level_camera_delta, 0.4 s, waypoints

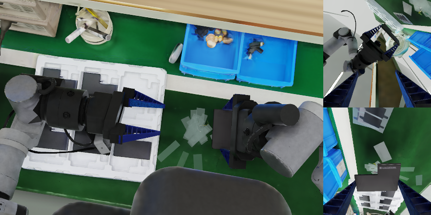R 141 1033 109, -23 96 15, -6 14 -99, 88. L -7 967 123, 99 -1 -16, 13 62 78, 79. Camera 1137, 0 99 15, 100 0 0

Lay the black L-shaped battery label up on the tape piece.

R505513501489507487487 L500502499500500501501
